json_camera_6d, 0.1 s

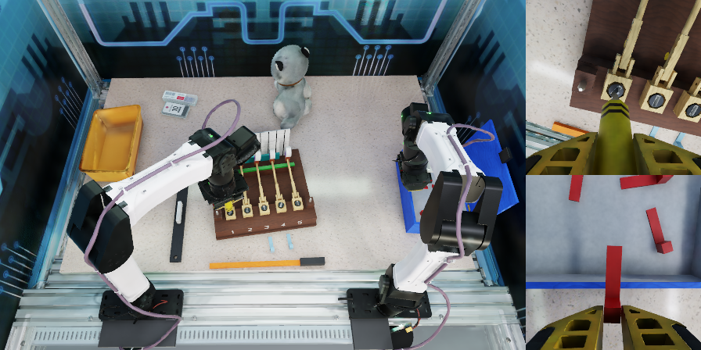R 394 22 964, 27 52 81, -3 84 -53, 9. L -88 67 905, 2 48 88, 90 -38 19, 21. Camera 956, 0 -50 -87
{"right": {"position": [0.394, 0.022, 0.964], "rotation": [0.963, -0.117, -0.244, -0.032, 0.845, -0.534], "gripper": 0.009}, "left": {"position": [-0.088, 0.067, 0.905], "rotation": [-0.427, -0.791, 0.437, 0.904, -0.385, 0.187], "gripper": 0.021}}

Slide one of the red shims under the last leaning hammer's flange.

{"right": {"position": [0.365, 0.026, 0.952], "rotation": [0.940, -0.320, -0.115, 0.236, 0.857, -0.459], "gripper": 0.000}, "left": {"position": [-0.088, 0.067, 0.905], "rotation": [-0.427, -0.792, 0.437, 0.904, -0.384, 0.188], "gripper": 0.000}}
